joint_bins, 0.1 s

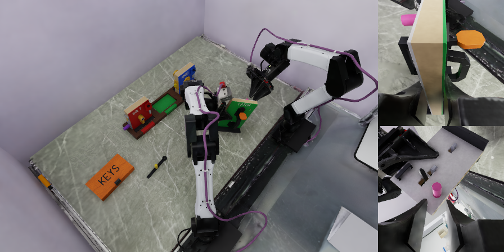R joints -18 70 47 -70 -59 17, 177 -202 182, 25 83 -51, -46 -36 -81, 31. L joints -43 130 109 -76 73 95, 207 -97 136, -68 -68 -28, -72 70 4, 20. Camera -47 446 939, 36 -41 -84, -75 -67 0

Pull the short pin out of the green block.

131 126 126 133 128 134 83 128 128 128 128 128 128 0
